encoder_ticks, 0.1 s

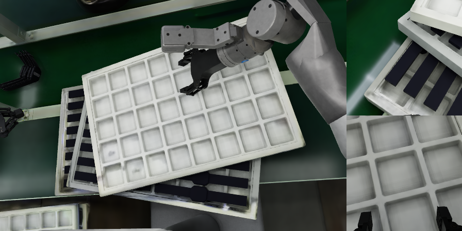R joints 25 44 -33 -96 9 19 69, 395 -92 160, 5 74 -67, 100 -1 6, 60. L joints 31 52 -29 -99 -26 13 -65, 360 354 163, 50 -65 -58, -80 -60 -2, 0. Camera 126 -213 755, 28 24 -93, -4 -96 -26
2336,2549,1671,957,2147,2266,2832,60,2405,2643,1719,919,1758,2196,1304,0

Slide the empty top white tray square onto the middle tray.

2379,2552,1618,969,2158,2253,2840,59,2425,2657,1706,934,1756,2176,1281,0
